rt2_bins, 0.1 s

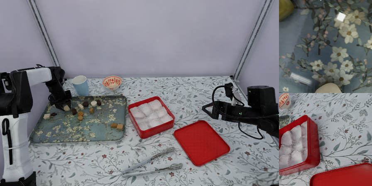R 315 -259 161, 67 53 -52, 29 -83 -48, 92. L 457 447 24, 10 0 -99, 43 -90 4, 32. Camera -160 14 667, 75 4 -66, 3 -100 -3

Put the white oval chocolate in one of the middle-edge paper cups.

0 128 128 128 128 128 128 0 128 128 128 128 128 128 169
